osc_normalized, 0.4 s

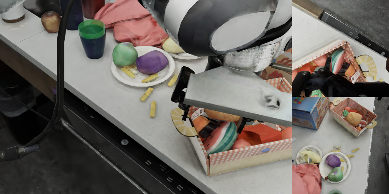R 565 -169 188, 7 15 -99, -38 92 12, 87. Camera 154 -315 632, 61 42 -67, 56 -83 0

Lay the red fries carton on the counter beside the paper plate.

[0.315, -0.099, 0.004, -0.023, -0.077, 0.284, -0.99]
